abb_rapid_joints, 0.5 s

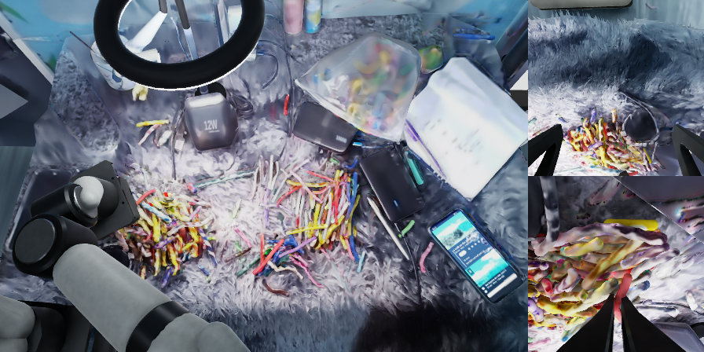R joints -40 -27 -60 -43 -62 32 -73, 508 183 64, 23 -8 -97, 86 48 17, 5. L joints -22 79 -28 -140 -34 -47 -77, 306 174 154, 3 -2 -100, 3 100 -2, 89. Camera 310 -79 683, 38 6 -92, 5 -100 -5
T_ROB_R: MoveAbsJ [-39.7,-27.4,-59.8,-43.1,-61.8,32.4,-73.4], vmax, fine, tool0;
T_ROB_R: g_MoveTo 5.3;
T_ROB_L: MoveAbsJ [-21.8,78.7,-28.2,-140.0,-34.2,-47.2,-77.2], vmax, fine, tool0;
T_ROB_L: g_MoveTo 89.3;

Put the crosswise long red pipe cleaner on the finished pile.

T_ROB_R: MoveAbsJ [-39.5,-27.5,-59.6,-43.0,-62.0,32.2,-73.3], vmax, fine, tool0;
T_ROB_R: g_MoveTo 20.3;
T_ROB_L: MoveAbsJ [-21.4,78.9,-28.3,-140.5,-34.7,-46.9,-77.0], vmax, fine, tool0;
